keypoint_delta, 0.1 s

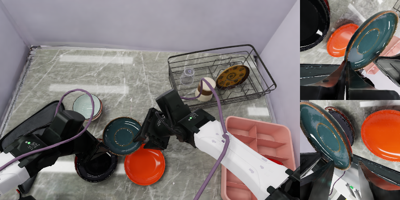R -14 676 231, -58 80 18, 76 60 -25, 44. L -134 675 207, 40 83 39, 60 -56 57, 4. Camera 827, 2 87 49, 100 -2 0

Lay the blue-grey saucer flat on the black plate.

R501500500535528489468475511 L500500500498503497503498502
